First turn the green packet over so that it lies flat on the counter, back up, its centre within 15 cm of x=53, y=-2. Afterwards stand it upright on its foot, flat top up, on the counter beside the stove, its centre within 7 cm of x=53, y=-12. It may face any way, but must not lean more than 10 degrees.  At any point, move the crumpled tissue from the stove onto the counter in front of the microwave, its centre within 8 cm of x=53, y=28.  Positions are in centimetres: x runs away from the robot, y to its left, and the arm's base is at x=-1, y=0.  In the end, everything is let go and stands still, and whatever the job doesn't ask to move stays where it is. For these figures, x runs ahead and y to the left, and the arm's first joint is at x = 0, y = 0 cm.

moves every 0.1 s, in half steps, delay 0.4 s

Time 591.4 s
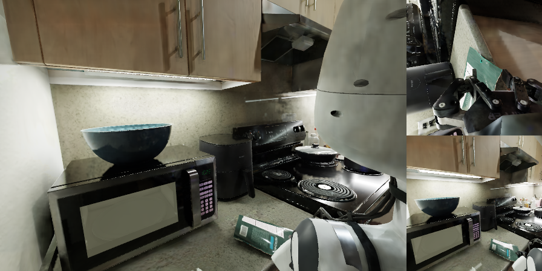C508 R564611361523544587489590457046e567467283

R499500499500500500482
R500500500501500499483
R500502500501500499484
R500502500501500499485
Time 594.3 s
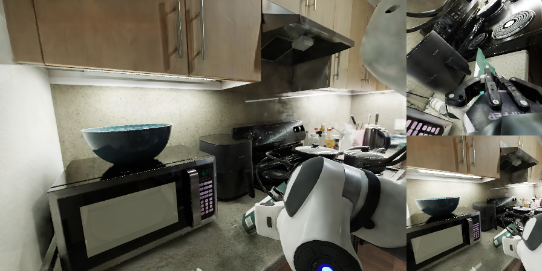C508 R565573374532526591570558459007e597451289

R498454557500486446494
R498460557501488445494
R498466557501488445494
R496472555504488448494
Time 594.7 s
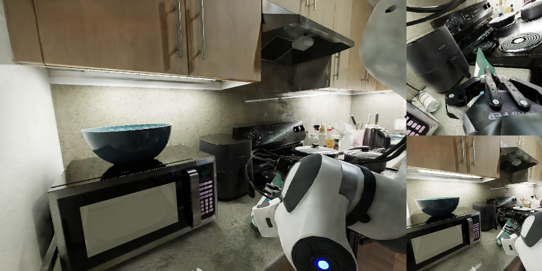C508 R564567379530519594588534465007e597451289

R495478554504488453494
R495480551504490459494
R495480548504490462494
R495482548505492463494
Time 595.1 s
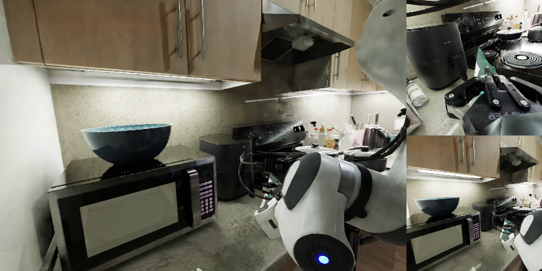C508 R564565384527514595595509472007e597451290

R495482548504492465494
R495482542505494472494e482508510
R495482537505496480494
R495482531506498489494
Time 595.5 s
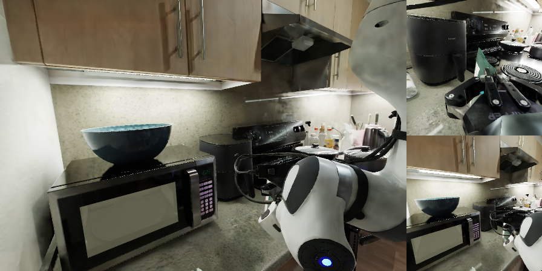C508 R564565387524510597597490477007e594452290

R495480526504500493494
R493480524506500494494
R495480523507500496494
R496482521506500497494
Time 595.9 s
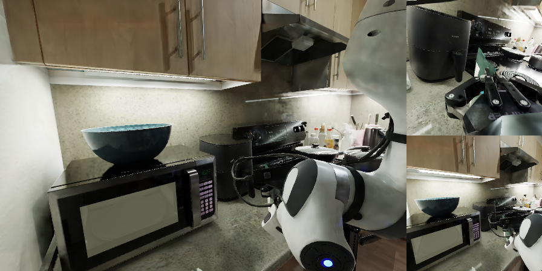C508 R564565389522508597596480480007e592453291

R497488514
R499494507
hold
hold
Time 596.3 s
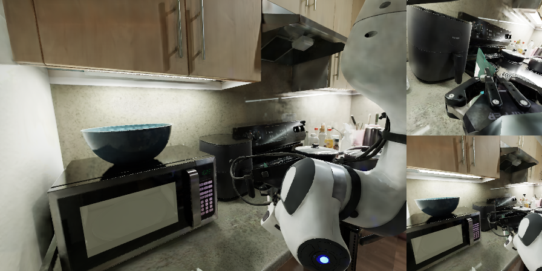C508 R564563392522506597596479480007e592453291

hold
hold
hold
R503512500499500510494
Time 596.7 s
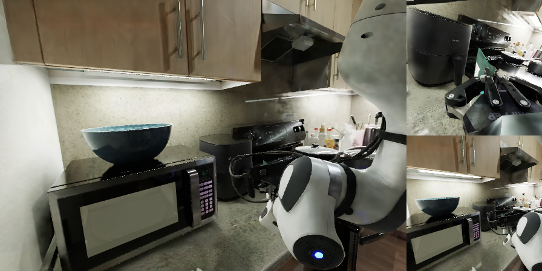C508 R564563393522505597595478480007e591453292

R503522500499502516494
R503526500499502521494
R503532500497502520494
R501534501496502518494
R501536501496502518494
R500530503497502514494
R500530503497502511494
R499530501497502509494
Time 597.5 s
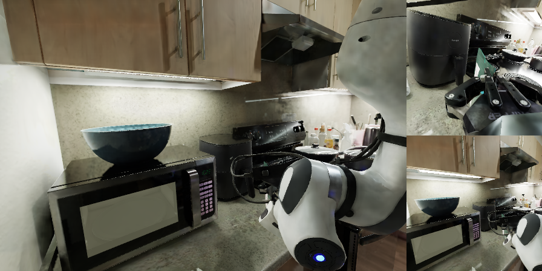C508 R564565393522506597597484479007e590454292

R500528500497502509494
R500524500497502509540
R500520500496502507540
R503516500494502509540
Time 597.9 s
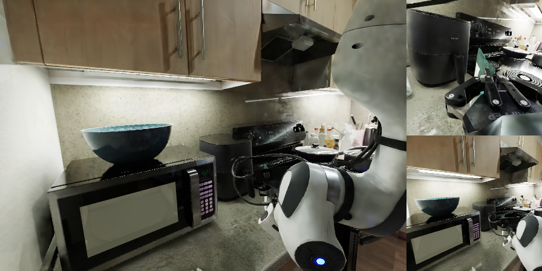C508 R564567393522507597597487479007e588455292

R504516499494504509532
R506518497494504509522
R504518496496502507513
R504514496496502504500
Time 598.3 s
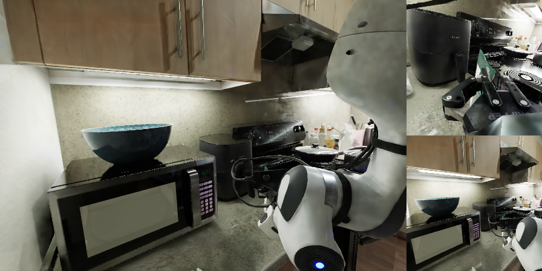C508 R563568393521506598597487480028e586456292

R503510497
R503506497
hold
hold
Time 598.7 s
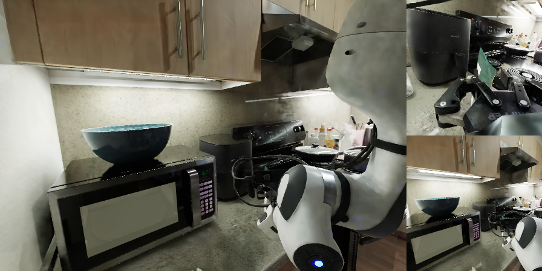C508 R564569393522508597597490479051e585456292

hold
hold
hold
hold
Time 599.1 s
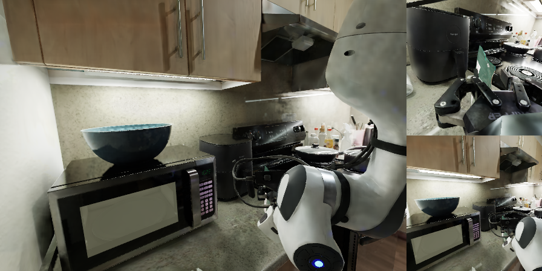C508 R564570393522509597597490479051e585456292

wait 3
R494490480
R490480459
R484466436
R482450421
R487432411500500497540
R494418407500500497540
R502432429497500497537
R511450455497498497527
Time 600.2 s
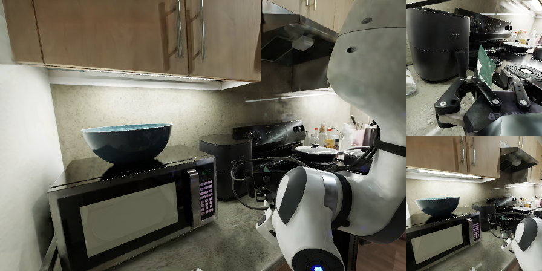C508 R561569388523509597597491478051e587455290

R518468476497498497518
R521478487499500496508
R515482490
R513484493
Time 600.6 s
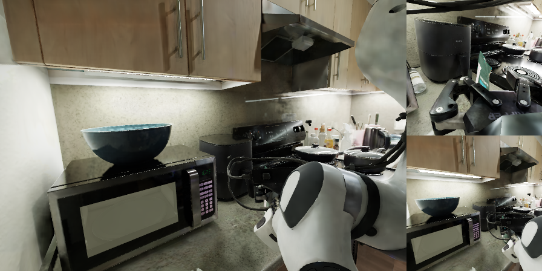C508 R558561378522509597597492478082e595451288

R510486493
R506490494
R501494496
R497496497
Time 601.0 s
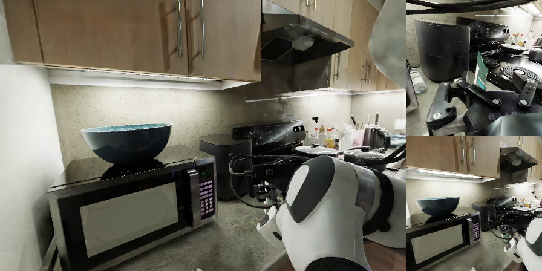C508 R559560377523509597597491478090e600450288

hold
hold
hold
hold
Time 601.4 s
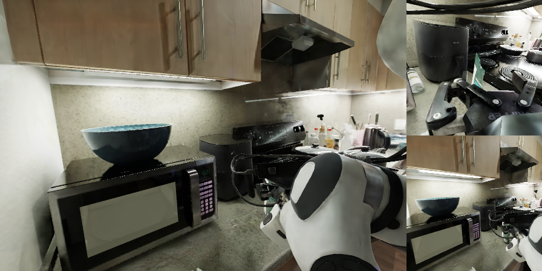C508 R561559376523509597597490478090e602450289

hold
hold
hold
hold
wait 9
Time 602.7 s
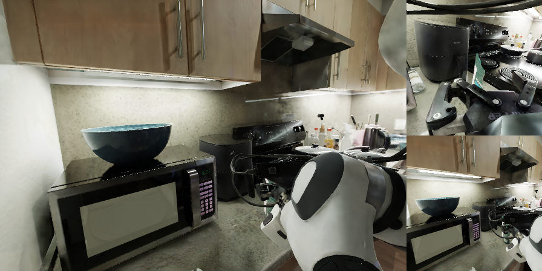C508 R560559376523509597597490478090e603449289

hold
hold
hold
hold
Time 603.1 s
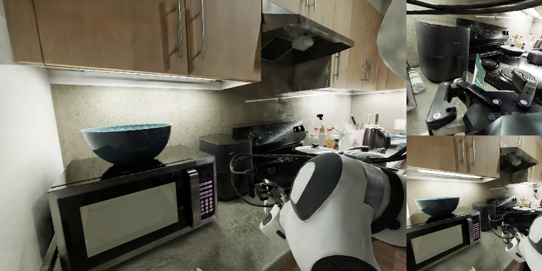C508 R560558376522509597597490478090e602450289

done
